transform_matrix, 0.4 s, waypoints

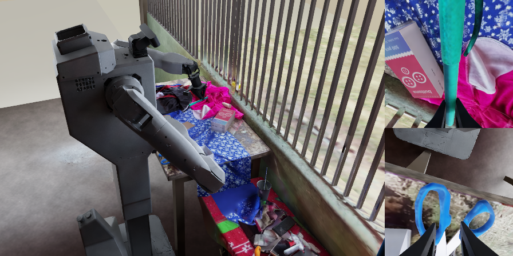R 204 27 229, -3 12 -99, -30 95 12, 26. L 537 319 347, 29 -16 -94, -34 91 -26, 10. Camera -240 -1430 1437, 31 76 -56, 93 -38 0
right matrix: -0.953 -0.302 -0.034 0.204 -0.304 0.945 0.119 0.027 -0.004 0.124 -0.992 0.229; gripper: 0.026
left matrix: -0.897 -0.337 0.286 0.537 -0.391 0.906 -0.160 0.319 -0.206 -0.255 -0.945 0.347; gripper: 0.010

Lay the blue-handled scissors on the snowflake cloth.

right matrix: -0.952 -0.305 -0.039 0.197 -0.308 0.945 0.110 0.025 0.003 0.117 -0.993 0.201; gripper: 0.027
left gripper: 0.000
